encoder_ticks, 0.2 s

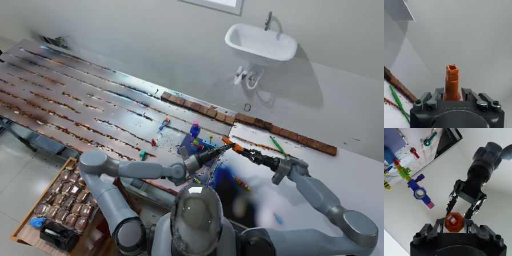R joints -119 -10 63 99 -65 2 69, 429 -190 257, 26 95 16, -79 11 61, 34. L joints 153 48 -105 -124 -143 -29 6, 446 -157 276, 50 -86 9, -45 -16 88, 34. Camera -125 12 1229, 56 2 -83, 7 -100 2
692,1938,2761,3172,1313,2066,2835,34,3791,2590,857,640,425,1713,2119,34

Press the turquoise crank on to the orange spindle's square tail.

692,1938,2761,3172,1313,2066,2835,21,3791,2587,858,639,425,1714,2120,35
